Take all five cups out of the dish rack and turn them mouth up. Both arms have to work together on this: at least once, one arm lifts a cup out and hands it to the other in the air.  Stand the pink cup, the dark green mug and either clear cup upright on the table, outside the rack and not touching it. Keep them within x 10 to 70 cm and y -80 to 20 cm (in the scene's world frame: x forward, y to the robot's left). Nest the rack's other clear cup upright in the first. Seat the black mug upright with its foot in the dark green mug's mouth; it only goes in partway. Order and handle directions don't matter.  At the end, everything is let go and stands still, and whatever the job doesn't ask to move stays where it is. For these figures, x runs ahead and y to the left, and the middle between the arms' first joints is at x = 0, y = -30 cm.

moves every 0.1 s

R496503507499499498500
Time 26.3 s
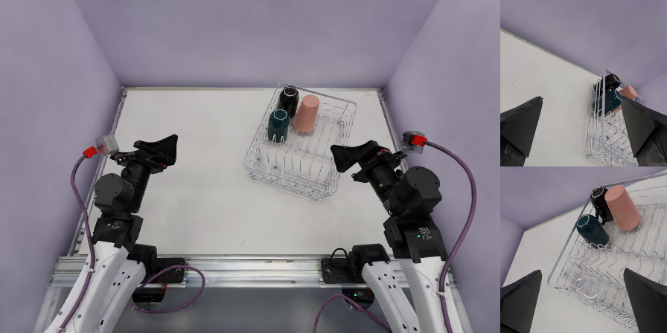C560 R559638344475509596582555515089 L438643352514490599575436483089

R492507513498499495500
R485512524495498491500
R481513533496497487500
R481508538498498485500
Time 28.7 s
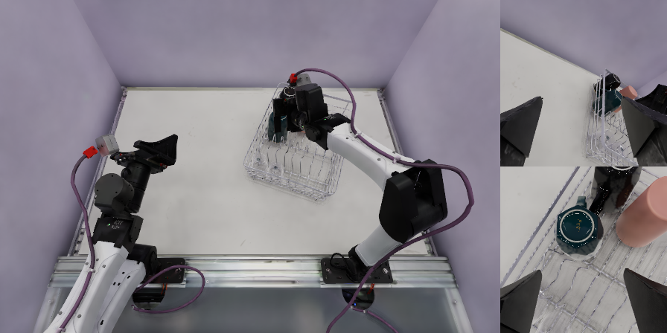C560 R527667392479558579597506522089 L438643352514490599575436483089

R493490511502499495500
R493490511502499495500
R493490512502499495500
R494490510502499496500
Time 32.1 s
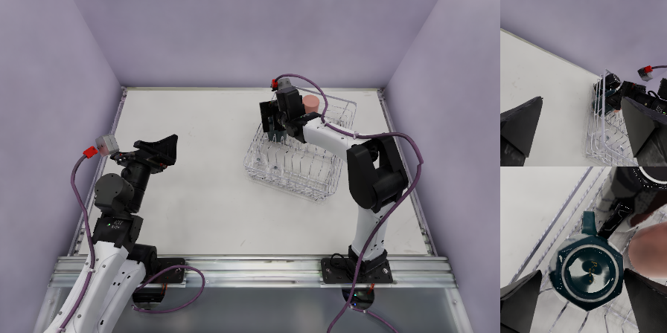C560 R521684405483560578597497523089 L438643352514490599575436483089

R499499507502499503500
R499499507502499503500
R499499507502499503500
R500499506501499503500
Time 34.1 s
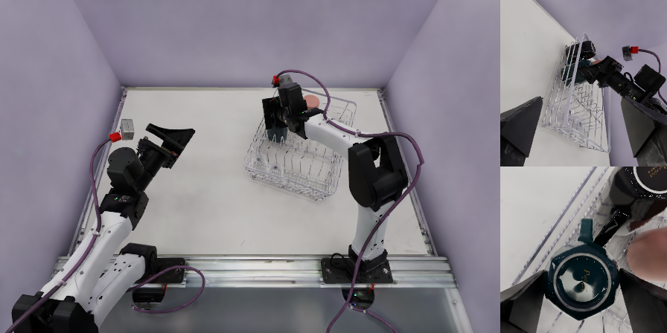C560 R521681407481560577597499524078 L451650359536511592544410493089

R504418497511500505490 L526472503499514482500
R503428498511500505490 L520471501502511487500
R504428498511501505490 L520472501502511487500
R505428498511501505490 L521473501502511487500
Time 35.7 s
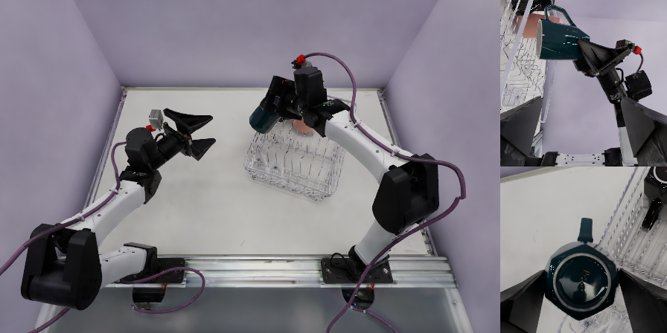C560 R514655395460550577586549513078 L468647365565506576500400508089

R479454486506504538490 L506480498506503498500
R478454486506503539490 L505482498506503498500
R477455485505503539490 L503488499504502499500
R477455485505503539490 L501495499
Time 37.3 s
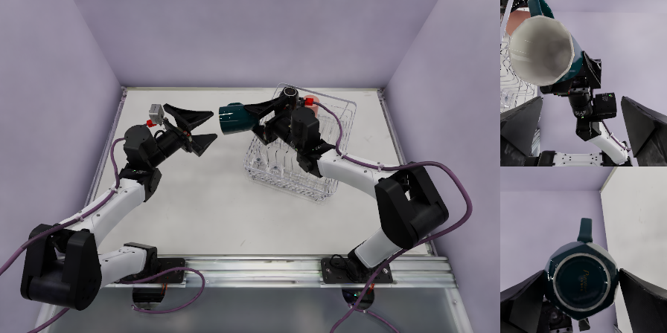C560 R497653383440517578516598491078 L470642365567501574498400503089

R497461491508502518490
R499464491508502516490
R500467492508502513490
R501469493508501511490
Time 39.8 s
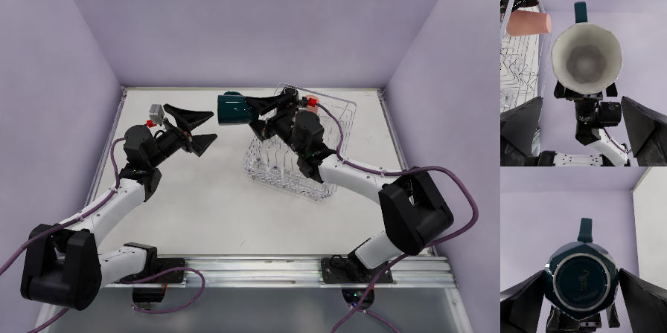C560 R496642380440501580500600499078 L470643365567501574498400503089

R500502501
hold
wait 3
L506500503
L512499507
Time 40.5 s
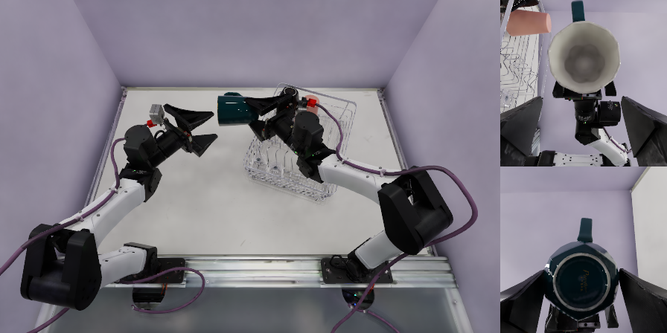C560 R496643380440502580501600498078 L470643365567501574498400503089

L522498515
L525496523
L521492524
L516489523504497499500
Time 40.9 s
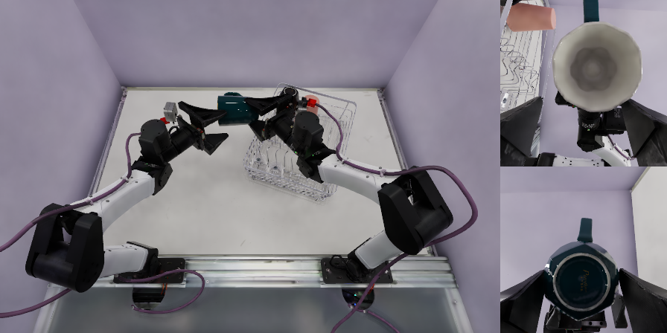C560 R496643380441502580501600498078 L478646369569505572500400508089

L512487521505497499500
L512486521505498498500
L510487519505498499500
R499498499 L508489517504498499500
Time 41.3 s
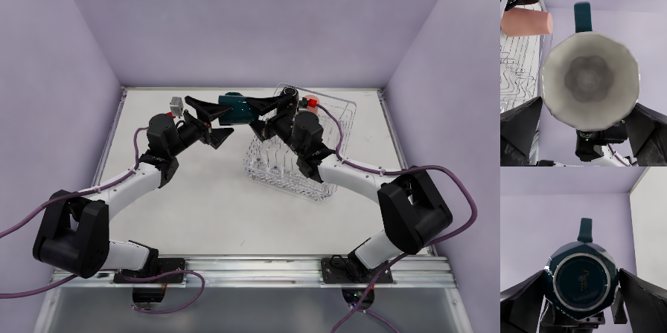C560 R497644381442503581501600497078 L481645373569504573500400506089

R498497498 L505491513504498499500
R497497497 L505490514504498499500
R496498496 L505491514504497499500
R496498496 L506490515503497499500
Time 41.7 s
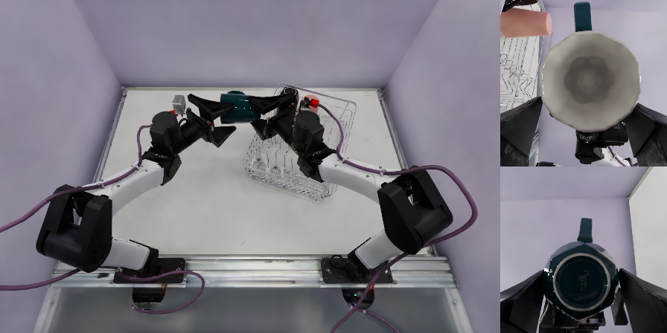C560 R498644382443503582501600497078 L483645375569504572500400506089

R494498495501496500490 L506490516504497499500
R496497496 L504491513503498499500
R500497500 L502492509503498499500
R503497503 L501492506503499499500
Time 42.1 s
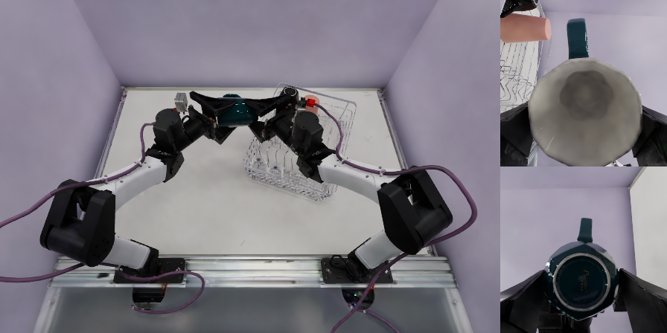C560 R495644380439503579501600497078 L484644377568504574500400506089

R503497504501503501490 L501492505503499499500
R503497504501503501490 L502492505503499499500
R503497503 L502492505503499499500
R503497503 L502493504503500499500
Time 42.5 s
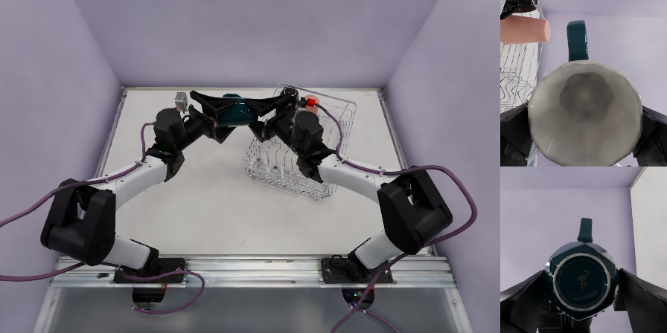C560 R496643380439502579501600498078 L485644378567504574499400506089

R502498503 L501493503
R502499502 L500495502
R501500501 L500496500
R501500501 L499497500
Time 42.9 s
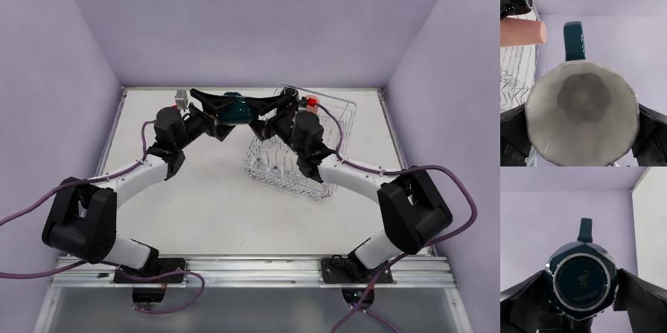C560 R496643380440501580501600499078 L485643378567502574499400504089

L499499500
hold
hold
L499500500500499500460
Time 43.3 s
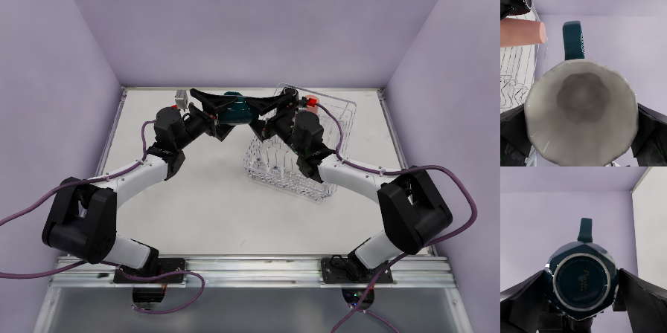C560 R496643380441501580501600499078 L485642378567501574499400503089

L499500500500500500460
L499501500500500500460
L499501500500500500460
L500501500500500500460
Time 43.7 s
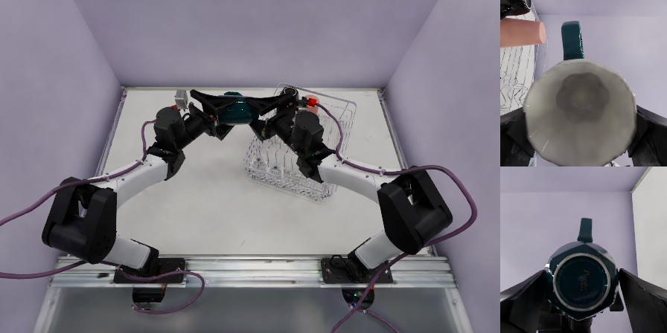C560 R496643380441501580501600499078 L485642379567501574499400503080

hold
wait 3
R500501500499500500514
R500501500499500500511
R500501500499500500511
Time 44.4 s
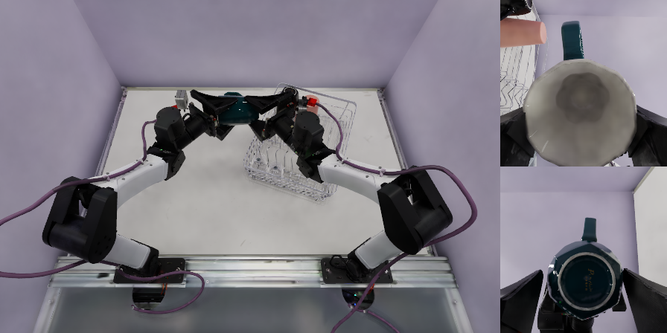C560 R496642380441500580500600500087 L485643379567502574499400503080

R500503500
R500503500
R500503500
R500503500
R504504495 L493499499
R509504490498500498500 L487499499
R519506487499500493500 L473503500500500504490
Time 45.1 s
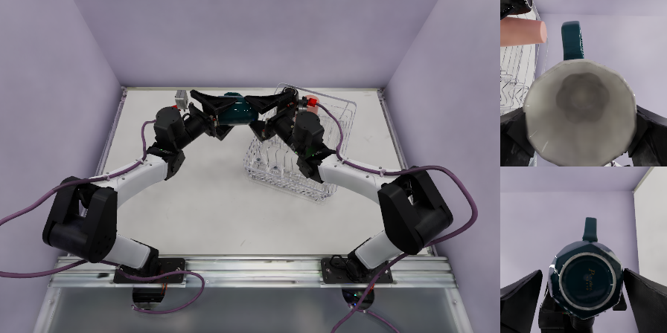C560 R496642380440500580500600499088 L485643379568502574499400504080

R528509485499500489500 L461506502501500507490
R523509488500500489500 L465506502501500507490
R526517500500500482500 L467509502502501513490
R525534509497499474500 L474508498504505517490
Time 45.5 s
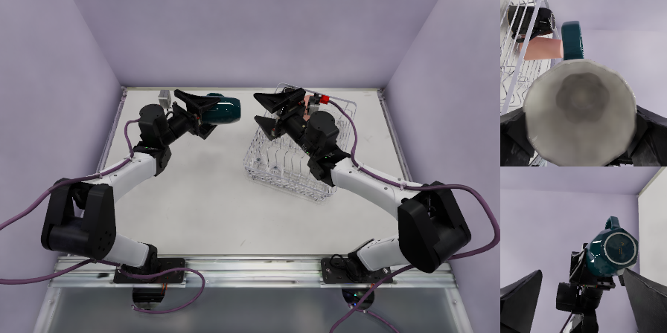C560 R503637377441499581504600504088 L471649383564510576507401507080

R528547517495499466500 L473509500505508522490
R531543519495499464500 L469507505507508525490
R530537518497498463500 L465504510508507527490
R530540517496497463500 L468509510508507528490
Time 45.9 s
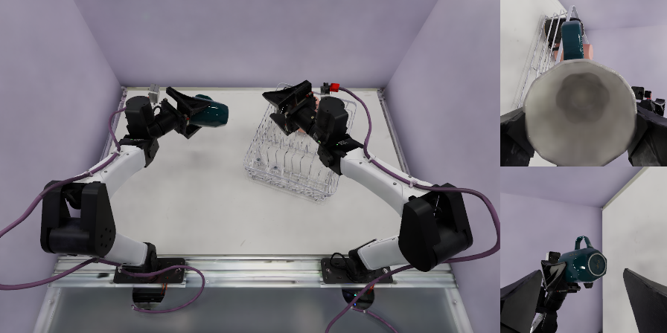C560 R512640384445513582529595505088 L460653386562522575530405503080

R530545516495497462500 L469519509504508528490
R531548517494497461500 L469525508502508528490
R532551516493497461500 L467525509502508528490
R534549516493497462500 L467523509503508528490
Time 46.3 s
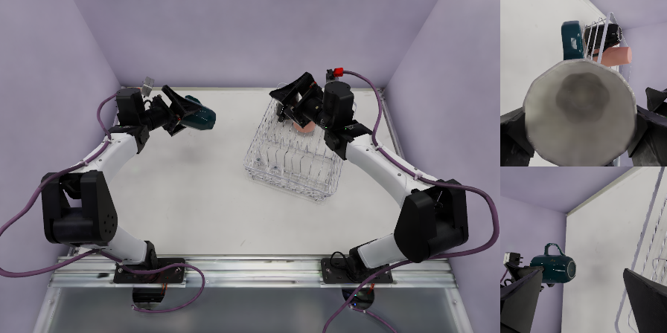C560 R520644391451527583556583506088 L450662390557538573554416501080

R536548515494497462500 L466520510504508529490
R537546516494498462500 L465519511504507529490
R538545515494498462500 L463519512504506529490
R539543516494499462500 L461520513503505529490
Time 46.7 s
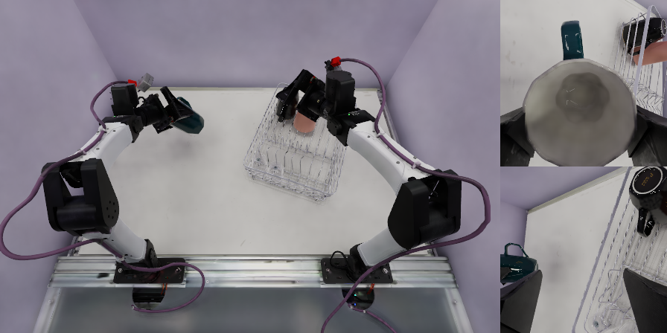C560 R528650397459539582577564508088 L440669393549551571575433496080

R542542516494500462500 L460520513503505529490
R543542516494500462500 L459520514503505529490
R544541515494500462500 L459519514503504530490
R545540515494500462500 L459518515504504530490
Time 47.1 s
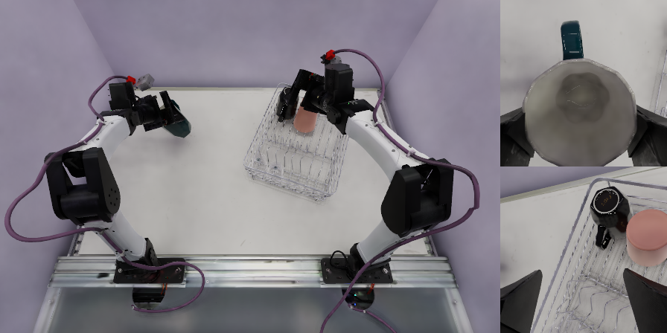C560 R536655404472547583592539509088 L428678397536562570589456493080

R544538515494500463500 L458516516504504530490
R544536514494500464500 L457515517504504530490
R538532510494500469500 L459515517504503527490
R531528505494500475500 L464513515504503524490
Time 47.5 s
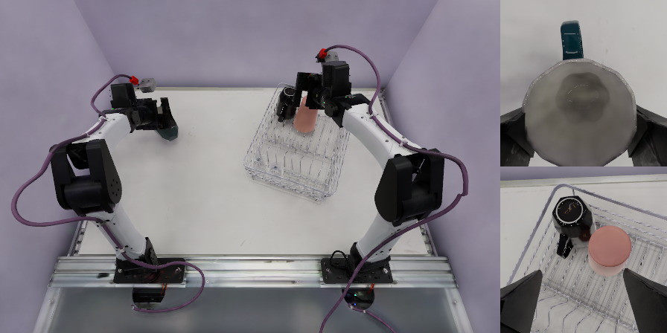C560 R544660409485552584599514509088 L418687400522569569597480489080

R525524501494500481500 L472508513505503519490
R519520498494501487500 L479504514506502514490
R515518497494501490500 L485502513507502510490
R513518497493501492500 L489502511506501507490
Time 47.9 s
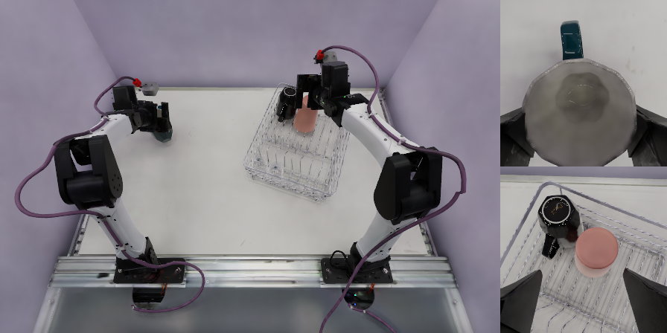C560 R546661410489553584599506509088 L413691403515571569599493486080

R512518497493501493500 L491505508504501505490
R512518497493501493500 L492507504503500504490
R510518496493501494500 L494506503502500503490
R508513495495500496500 L495506501
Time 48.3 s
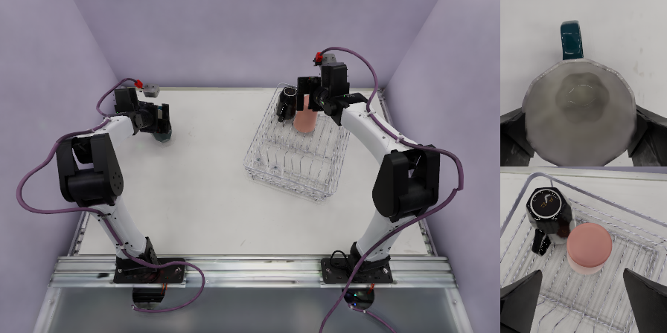C560 R549664410492557582600501508088 L412693404513570570599496486080

R504506497497500498500 L495505502
L496506502
R499498500 L496505502
R498497501 L496503502
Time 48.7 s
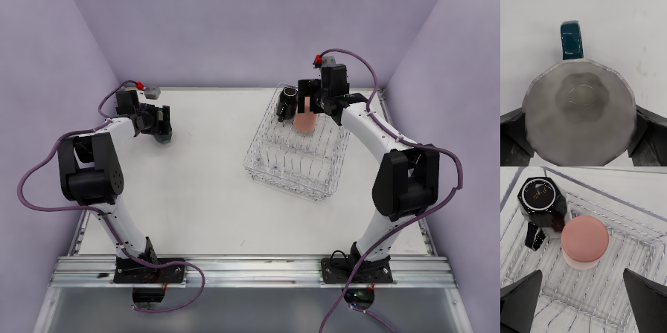C560 R550666409493559580600499508088 L412695404513570570599496486080

R498497501 L496500502
R498497501 L496498502
R498498501 L496499501
R498498501 L497499501
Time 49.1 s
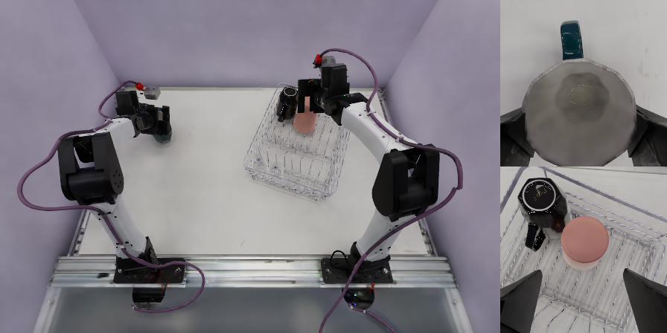C560 R550666409493559581600499508088 L412696404513570571599497486080

R498498501 L498499500
R499498501
R499498501
R499499500
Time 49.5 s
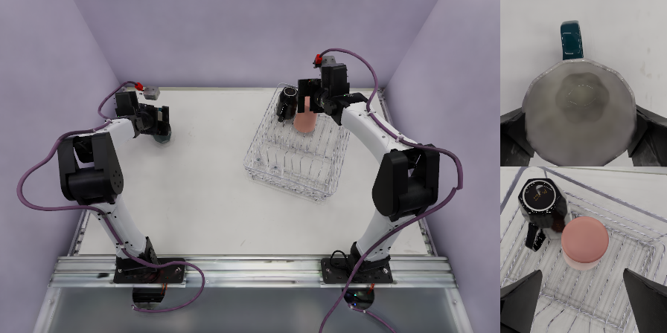C560 R550665409493559581600499508088 L411696404512569571599497486080

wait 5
R500504504 L500500500
R501508508
R502519515 L500502500
R503527520 L500502500
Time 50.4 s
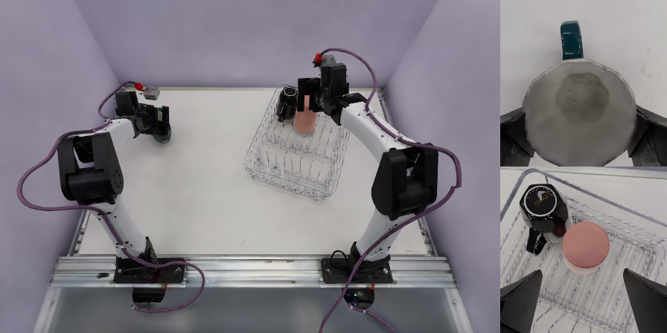C560 R549667411493557582600500508088 L411696404512569571599497486080

R504529520 L500503500
R503525518 L500502500
R501516517 L500503499
R500509516 L500502499
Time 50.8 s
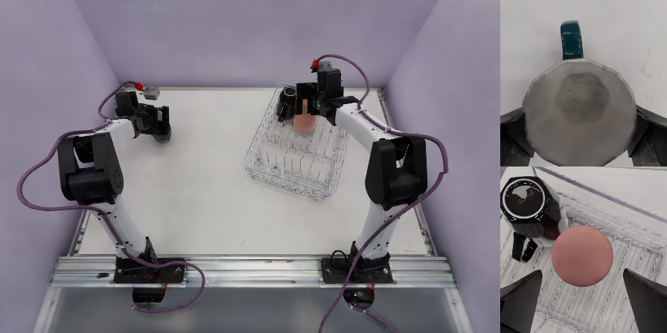C560 R550675415494559580600500507088 L411696404512569572599497486080

R500509515 L500503499
R501509512 L500502499
R501508510 L500503499
R501508509 L500502499
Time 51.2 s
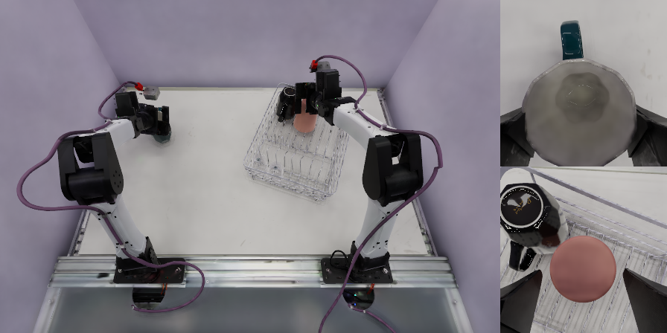C560 R550677418494558581600500507088 L411696404512569572599497486080

R501508509 L501502499
R501510509 L500502499
R502510508 L500502499
R502508506 L500502499
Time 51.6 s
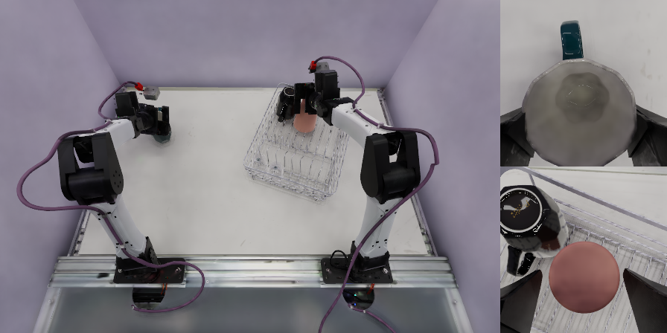C560 R550679419494558581600500507088 L411696404512569572599497486080

R502504505 L500502499
R502502504 L500502499
R502502504 L500502499
R502503503 L500502499
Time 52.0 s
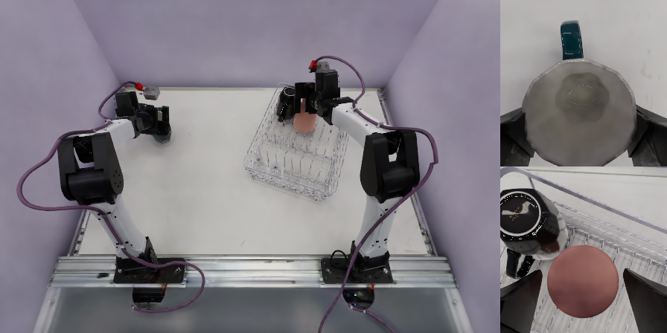C560 R550679420494558581600500507088 L411696404512569572599497486080

R501504501 L500502499
R500503500 L500502499
L500502499
L500502499
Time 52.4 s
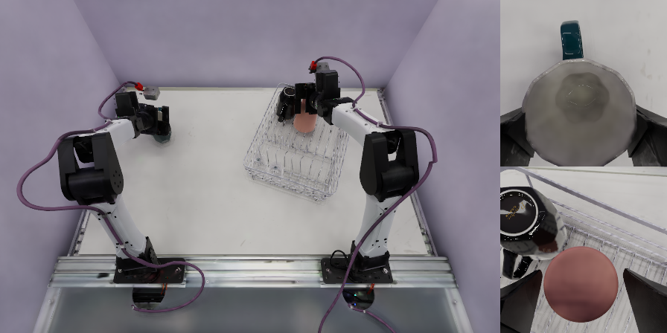C560 R550680421494558581600500508088 L411696404512569572599497486080

L500502499
L500502499
L501502499
L501502499
R500500500500500500460 L500501499500500500514
R500499500500500500460 L500501498500500500509
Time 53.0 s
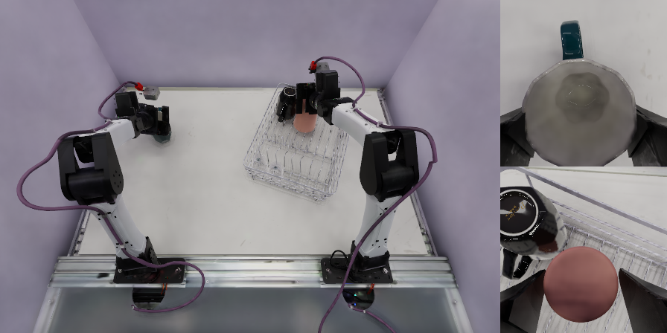C560 R550680421493558581600500508073 L411696404512568572599498486083

R500499500500500500460 L499495491500500500509
R500500500500500500460 L498488483
R500498499500500500460 L498477473499500499500
R500496498500500500460 L498461468
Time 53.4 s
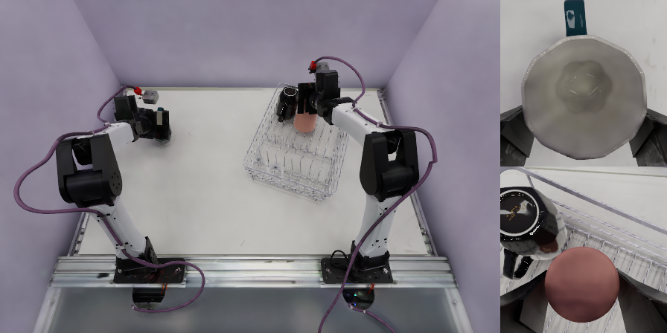C560 R550680421493558581600500508067 L409696400511570571599497487087

R500495498 L500457470502501498500
R501484494502500500490 L509458469501501493500
R502473490 L518467467499501487500
R503460486504500501490 L528477467496500481500
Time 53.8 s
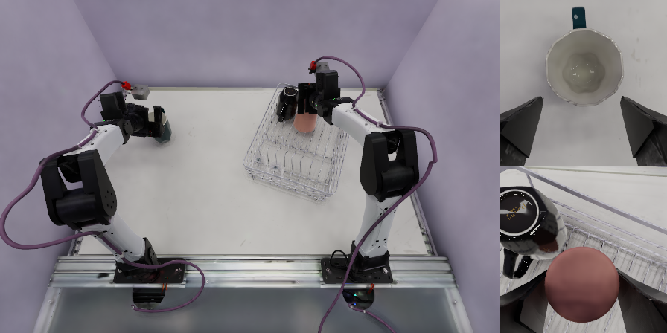C560 R550680421493558581600500508067 L409684395512565575599496487087

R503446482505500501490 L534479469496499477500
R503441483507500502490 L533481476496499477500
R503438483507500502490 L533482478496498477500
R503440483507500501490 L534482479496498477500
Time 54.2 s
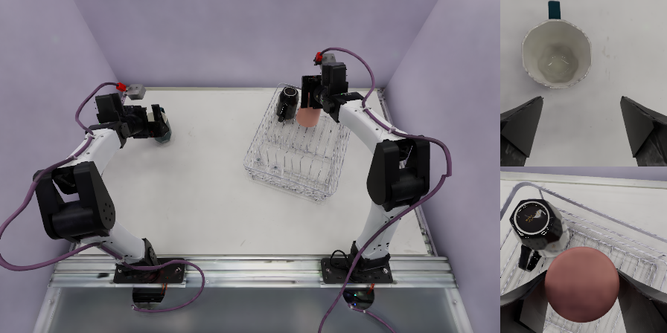C560 R551667417493554584600500508067 L416679389523563575597477490087

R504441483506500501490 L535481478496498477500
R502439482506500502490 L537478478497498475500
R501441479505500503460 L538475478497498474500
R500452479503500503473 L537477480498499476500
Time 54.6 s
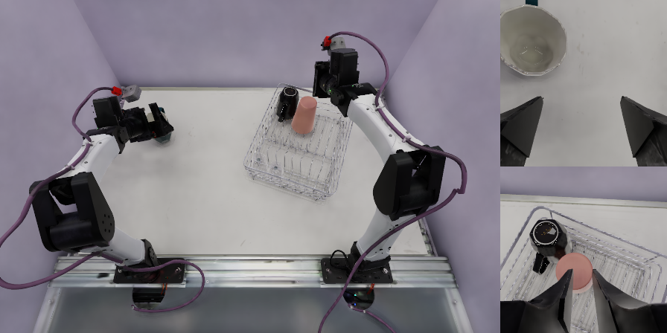C560 R551652415492548587600501508021 L421675385530559575592461494087

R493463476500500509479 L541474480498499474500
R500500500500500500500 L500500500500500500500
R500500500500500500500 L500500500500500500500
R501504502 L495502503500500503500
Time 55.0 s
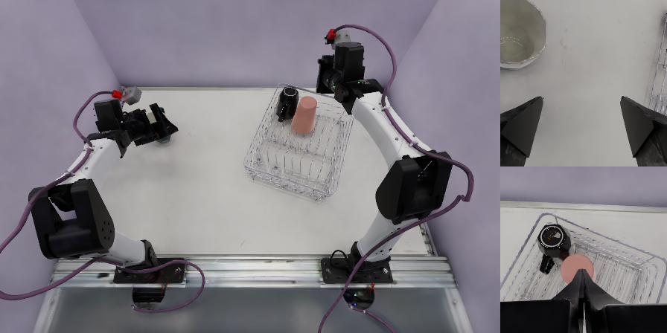C560 R551645414491546589600503509000 L426674382535556575587451496087

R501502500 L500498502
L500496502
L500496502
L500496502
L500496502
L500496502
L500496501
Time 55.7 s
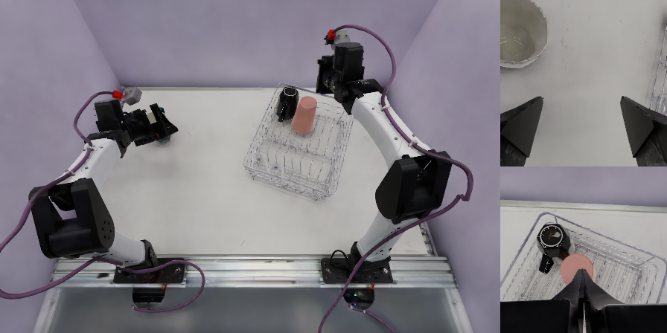C560 R551646414491546588600503509000 L426674382535557575587451496088

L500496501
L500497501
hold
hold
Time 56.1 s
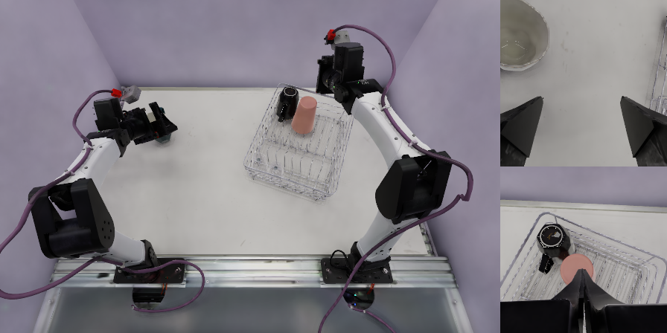C560 R551646414491546588600503509000 L426673383534556576588452496088

L501501499
L501501498
R499504498499500500540
R499507498499500500540
R498514496497500499540
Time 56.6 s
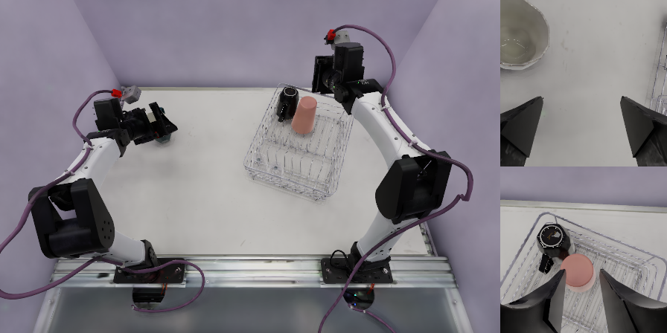C560 R551646414491546588600503509039 L426673383534556575587452496088

R497521495496500499540
R496528493494500499540
R495532492493500498534
R495532492494500498512
